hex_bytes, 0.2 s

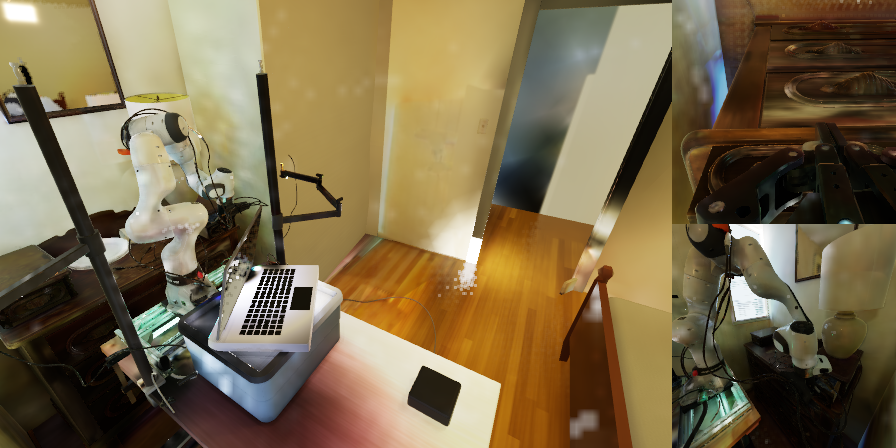R -590 812 1463, -18 98 11, -55 -1 -84, 0. Camera 856, 0 47 88, 100 0 0

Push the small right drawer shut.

6C97FE841800800800FFF
